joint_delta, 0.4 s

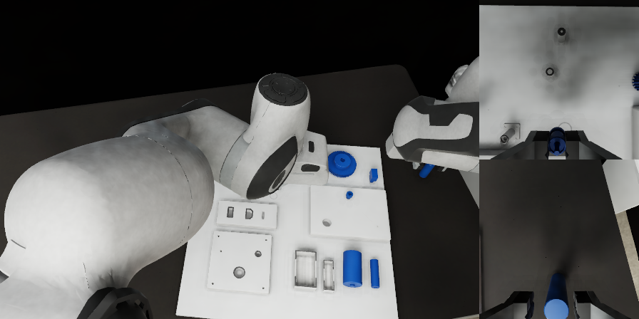R joints -16 16 -5 -129 3 145 37, 508 -448 45, 1 1 -100, -27 -96 -1, 31. L joints -18 30 -19 -107 14 136 16, 523 -123 47, 2 0 -100, -26 -97 0, 12. Camera 143 7 765, 53 -9 -85, -18 -98 0

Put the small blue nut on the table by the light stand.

R517442503487482452535501 L623367495342435520652488
